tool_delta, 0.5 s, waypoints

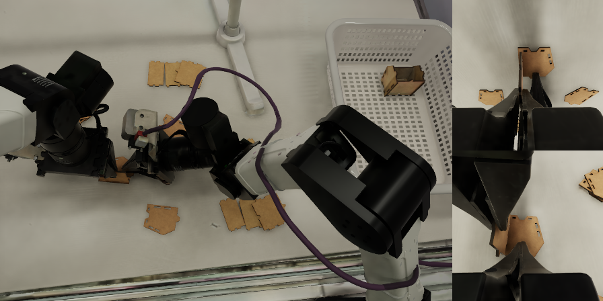R -118 699 238, -95 31 -3, -3 0 100, 0. L -144 662 218, 0 100 0, 7 0 100, 3. Camera 719, 8 93 37, 100 -9 0

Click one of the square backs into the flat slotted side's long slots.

R493497498501498501500 L512488530507508501497
